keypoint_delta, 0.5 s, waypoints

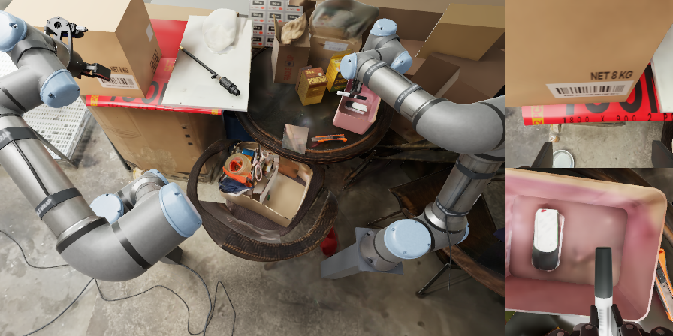R 453 909 815, -1 100 -4, -27 -5 -96, 15. L -474 643 630, 3 88 48, 100 2 -9, 88. Camera 1081, 2 90 44, 100 -2 0

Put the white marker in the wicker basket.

R299503509492499494514502521
